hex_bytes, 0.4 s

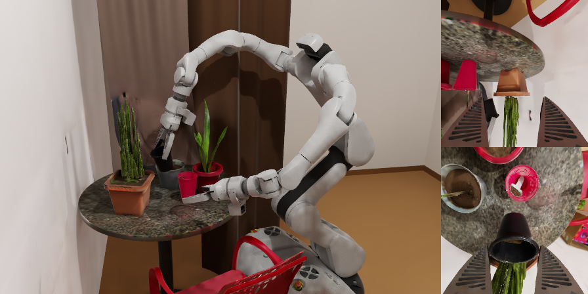R -256 641 1698, -35 93 -10, 41 6 -91, 101. L -97 724 1455, -78 36 51, -55 0 -84, 111. Camera 895, 0 34 94, 100 0 0

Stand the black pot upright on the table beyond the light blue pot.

7DE7177F78BF8278D5361800800800800800800101
